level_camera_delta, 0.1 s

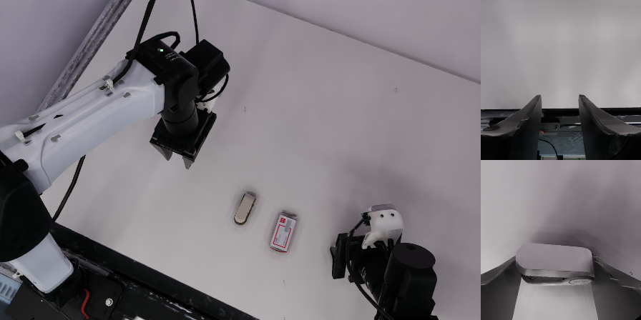R 229 731 56, -11 70 71, 99 4 12, 65. L -112 651 222, -1 100 -1, 91 0 -41, 34. Camera 759, 1 95 31, 100 -1 0

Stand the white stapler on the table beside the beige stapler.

R493474514527475504459 L500500500500500500499
